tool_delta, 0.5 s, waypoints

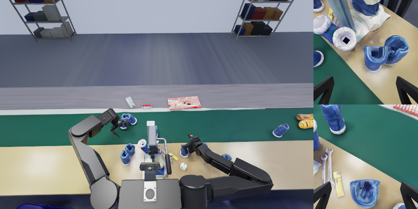R 233 1025 483, -37 68 63, 85 -3 52, 95. L -256 1001 554, 52 71 -48, -69 2 -73, 89. Camera 1227, 0 77 64, 100 0 0

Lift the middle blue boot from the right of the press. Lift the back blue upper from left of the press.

R500500500500500500501 L544522562456500541501
